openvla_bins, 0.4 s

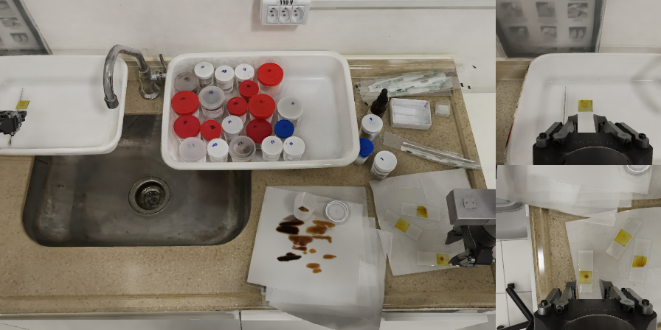R 360 156 801, 0 43 90, 4 -90 43, 33. L -461 -103 904, 0 -30 95, 100 0 0, 24. Camera 836, 0 -43 -90

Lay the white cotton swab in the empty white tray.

128 128 128 128 128 128 83 128 126 166 128 128 128 32
